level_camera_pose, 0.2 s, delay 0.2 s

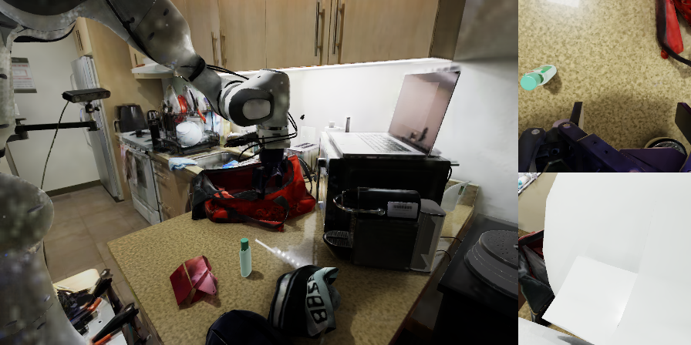R 26 316 701, -4 99 10, 61 -5 79, 88. Camera 530, -1 33 94, 100 2 0
R507579425496599510561495579088

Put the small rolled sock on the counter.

R506581459497600510594499534089
